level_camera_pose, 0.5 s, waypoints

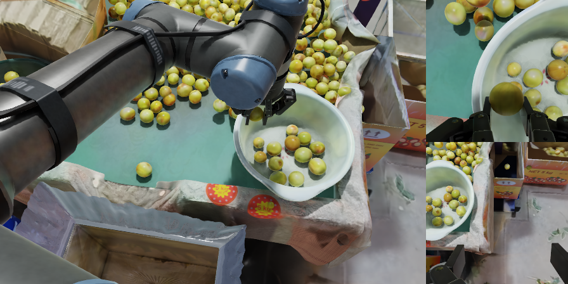R 396 347 187, 4 89 46, 100 0 -9, 88. L 98 611 403, 0 100 0, 100 0 -1, 32. Camera 757, 1 87 49, 100 -1 0
R599587297504589546600500491088 L525653351500600500600500499032

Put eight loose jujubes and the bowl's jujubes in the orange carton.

L545677359500600500600500503000
